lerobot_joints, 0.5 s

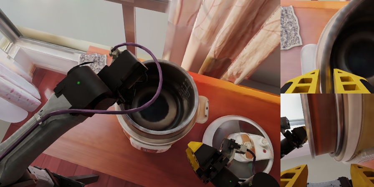R joints 5 49 33 -4 -53 76, 249 -126 253, 49 85 -21, -17 -15 -97, 48. L joints -31 101 111 -77 -17 -32, 359 119 278, 48 6 -88, 8 -100 -2, 12. Camera 155 -6 833, 33 11 -94, 31 -95 0
{"right_j1.pos": 4.8, "right_j2.pos": 49.4, "right_j3.pos": 32.6, "right_j4.pos": -4.4, "right_j5.pos": -53.4, "right_j6.pos": 76.4, "right_grip.pos": 52, "left_j1.pos": -31.0, "left_j2.pos": 100.6, "left_j3.pos": 111.5, "left_j4.pos": -77.4, "left_j5.pos": -17.0, "left_j6.pos": -31.6, "left_grip.pos": 13}

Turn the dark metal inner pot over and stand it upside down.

{"right_j1.pos": 9.8, "right_j2.pos": 47.7, "right_j3.pos": 26.8, "right_j4.pos": 17.0, "right_j5.pos": -42.0, "right_j6.pos": 89.6, "right_grip.pos": 51, "left_j1.pos": -30.8, "left_j2.pos": 102.5, "left_j3.pos": 118.4, "left_j4.pos": -81.0, "left_j5.pos": -17.1, "left_j6.pos": -31.4, "left_grip.pos": 0}
